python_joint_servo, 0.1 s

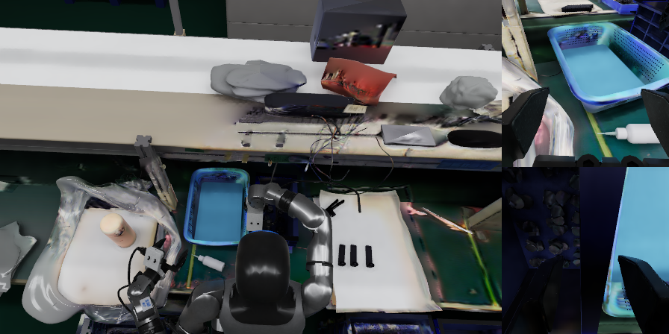R joints -113 -26 93 26 6 -30 73, 303 16 134, 12 -2 -99, 2 100 -2, 45. L joints 42 31 59 -32 -51 22 -51, 161 270 151, 88 -39 -28, -38 -92 6, 81. Camera -121 44 1081, 54 0 -84, 3 -100 3
right.servo_j([-1.979, -0.449, 1.625, 0.461, 0.105, -0.523, 1.273])
right.gripper.move(0.045)
left.servo_j([0.728, 0.540, 1.032, -0.567, -0.883, 0.390, -0.897])
left.gripper.move(0.081)

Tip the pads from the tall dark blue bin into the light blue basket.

right.servo_j([-1.938, -0.422, 1.665, 0.504, 0.058, -0.539, 1.221])
right.gripper.move(0.046)
left.gripper.move(0.082)
